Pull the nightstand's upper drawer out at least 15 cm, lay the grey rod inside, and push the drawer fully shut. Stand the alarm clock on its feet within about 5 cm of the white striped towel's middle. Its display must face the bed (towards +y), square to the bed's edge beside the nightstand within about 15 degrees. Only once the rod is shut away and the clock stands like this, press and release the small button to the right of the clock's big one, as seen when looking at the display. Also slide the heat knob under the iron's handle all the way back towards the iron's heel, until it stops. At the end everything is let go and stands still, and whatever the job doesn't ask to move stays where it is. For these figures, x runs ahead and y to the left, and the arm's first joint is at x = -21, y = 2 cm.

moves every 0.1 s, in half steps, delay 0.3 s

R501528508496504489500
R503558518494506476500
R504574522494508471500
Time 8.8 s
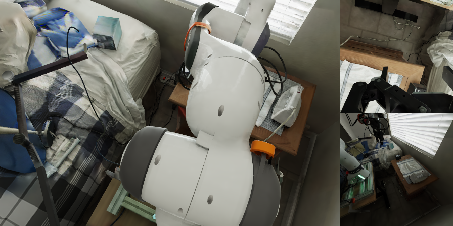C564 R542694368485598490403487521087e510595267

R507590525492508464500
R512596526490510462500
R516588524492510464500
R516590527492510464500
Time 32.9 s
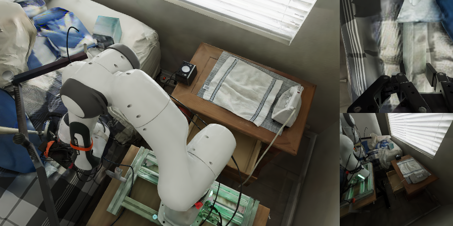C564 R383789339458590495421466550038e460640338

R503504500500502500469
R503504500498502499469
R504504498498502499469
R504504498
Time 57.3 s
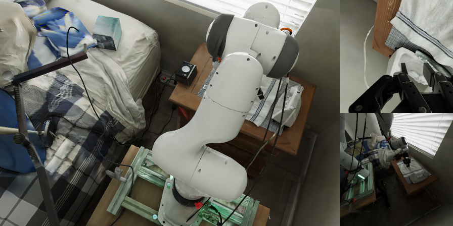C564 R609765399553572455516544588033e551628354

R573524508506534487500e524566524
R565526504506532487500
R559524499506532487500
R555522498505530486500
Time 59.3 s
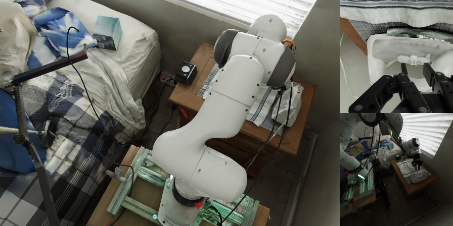C564 R634768406545571446563518576033e558647360

R503506497
hold
R496496505
R497496503
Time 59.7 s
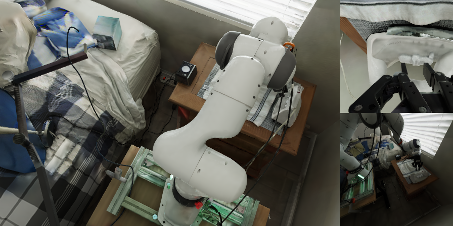C564 R636770404544570444565519574033e559649360

hold
hold
R500498497
hold
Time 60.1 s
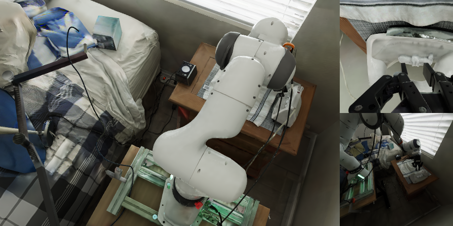C564 R636770404544570443564520574033e560650360

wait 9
R509504487
R520512477
R528522474
R534532476
R536536483
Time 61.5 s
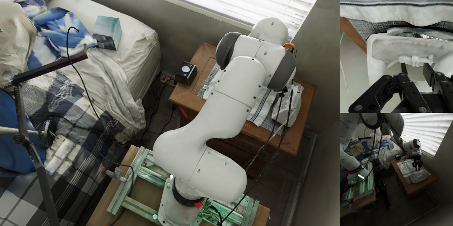C564 R636770404543570443564520574033e560650360

R535540491
R534540495501494498500
R533540499501494498500
R529532504503494497500
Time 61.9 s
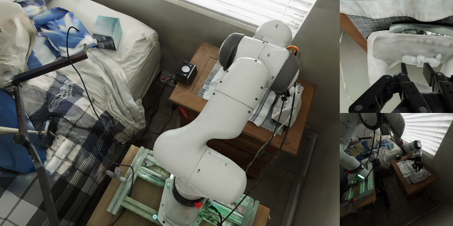C564 R639772399541570442566521572033e562650359

R526524510503494497500
R525518514503494497500
R524514515501494496500
R522516514501494496500
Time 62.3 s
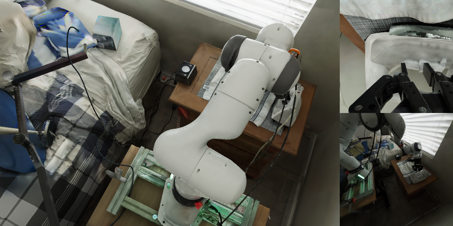C564 R640776397541570442565522572033e563652359

R522516514501494496500
R516514506501498496500
R507510498
R498504490497504500500
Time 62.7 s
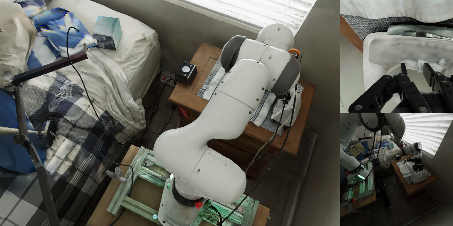C564 R641776398541570442565522573033e564652359

R489498488496506502500
R485496484496508502500
R482496479493510502500
R479494476492512503500
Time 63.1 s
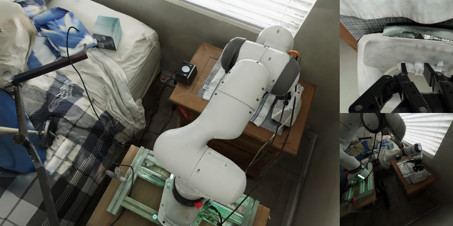C564 R643778397542570443564521573033e564654359

R476494473492514503500
R473494473493516505500
R471494472493516505500
R474494478493514505500
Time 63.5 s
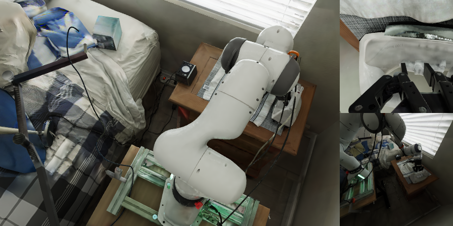C564 R643778396542569441565523573033e564654359

R476494482496512505500
R479494487496510505500
R479494487497510503500
R479494487497510503500
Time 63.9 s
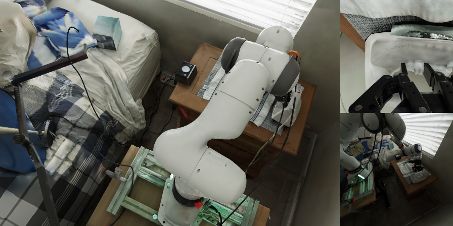C564 R641778394539569439567524570033e564654359

R479494487497510503500
R484496491497508503500
R487496497
R490496499
R493498499
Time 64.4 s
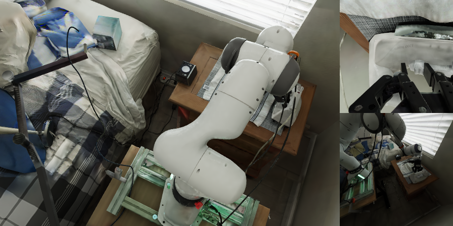C564 R640777393537568437568526568033e564654359

R494498500
hold
hold
hold
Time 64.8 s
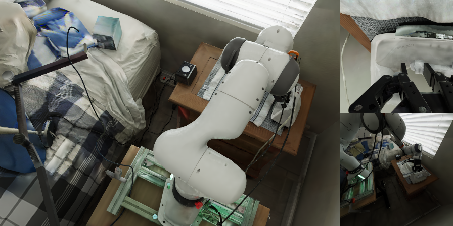C564 R639777392536568436570526567033e564654359

hold
R494490513504496498500
R489480525505492497500
R475466534506486502500
R463454539506480505500
R454450537505470515500
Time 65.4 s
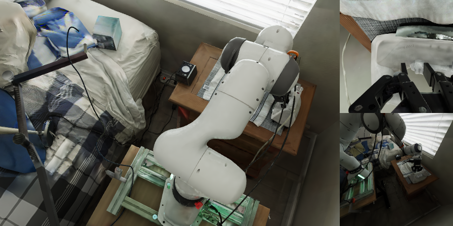C564 R639777393536568436569527567033e564654359

R450452533503462524500
R447456531503454530500
R447462528504452532500
R442468527505450534500
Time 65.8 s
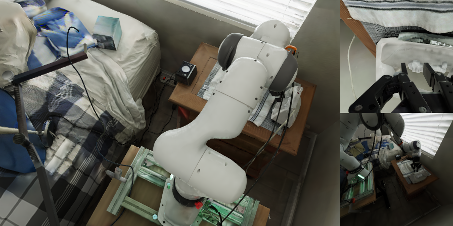C564 R632772399537571439563529572033e561649360

R439472527505450534500
R435478528508450531506
R428482530512450526506
R448486521511460518500
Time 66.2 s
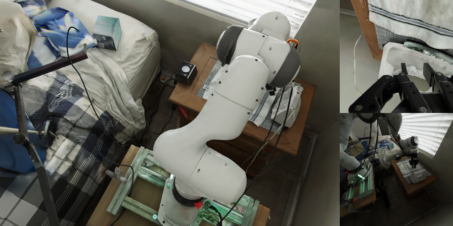C564 R622767405535577446541539582033e559640357

R446490519512460516506
R442492521512458516506
R448494521512462513500e483454477
R441494522512460516505e482454479
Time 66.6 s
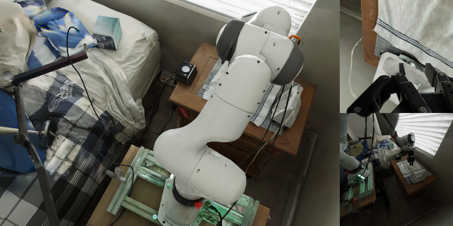C564 R610766410533583455519541589040e557633355

R435494526512458516505
R438492525512462513500
R431492527512462516506
R427492529512462516506
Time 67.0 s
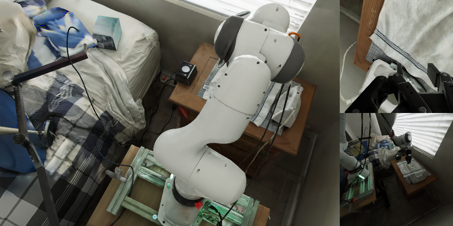C564 R600766414532587463500539592048e555629353

R435492526512464516505
R432492526512464516506
R430494529514462517506
R438494525512466516506
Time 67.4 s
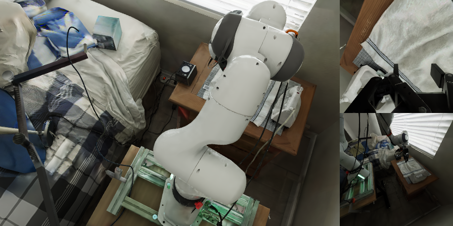C564 R588766419530591471481535592056e553626352

R434494527514464517506
R428494530514462520506
R437492527514466517500
R432492529513466519505
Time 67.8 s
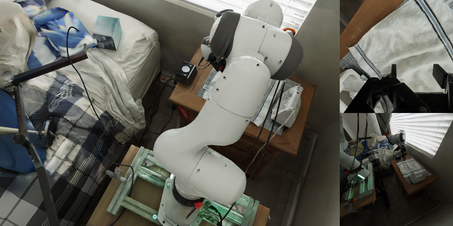C564 R576766423526594478464530588063e551624351

R428492530514464520505
R434492527513468519500
R430494529513466519506e495490493
R424496532514464520506e495494496
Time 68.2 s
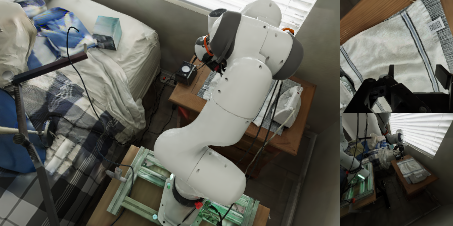C564 R565767428520597485447523581072e551623350

R431496530513468519505
R427498532513466519506
R423500536513464522506
R433504534514470520506
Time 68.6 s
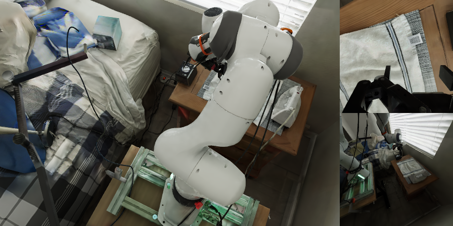C564 R553766432513599491432515572080e551623350

R432510539511474518500
R430516540511476515500
R428518546511476512500
R448516545509482508500
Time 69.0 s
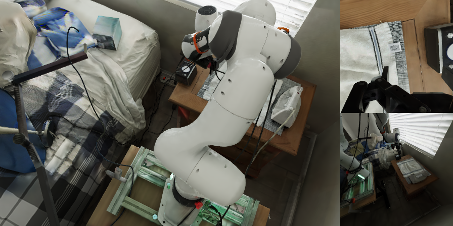C564 R541766435506600495420508560086e550623351

R455516546509486505500
R463516545509488502500
R467516543509488502500
R472516542507490501500
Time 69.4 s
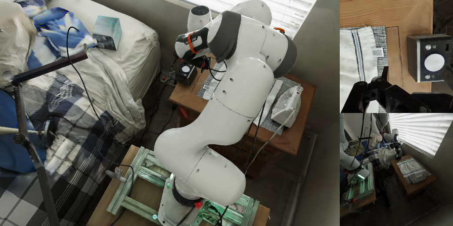C564 R531767438501600496415503552086e550626353

R477516538507490501500e484522521
R484514534506492500500
R489512530506492500500
R493510529506494500500
